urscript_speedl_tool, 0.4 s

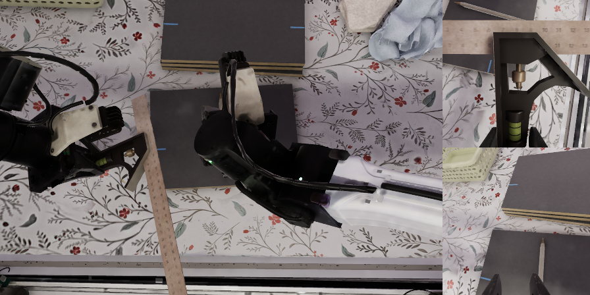R -15 745 288, -36 61 71, 93 28 23, 28. L -189 757 216, 57 82 1, 24 -16 -96, 26. Camera 875, -1 95 30, 100 1 0

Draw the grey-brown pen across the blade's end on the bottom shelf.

speedl(in_tool([-0.061, 0.000, 0.050, -0.39, -0.03, -0.13]), a=5) # right
rq_move(179) # right
speedl(in_tool([-0.075, 0.016, 0.007, 0.16, -0.39, 0.29]), a=5) # left
rq_move(255) # left
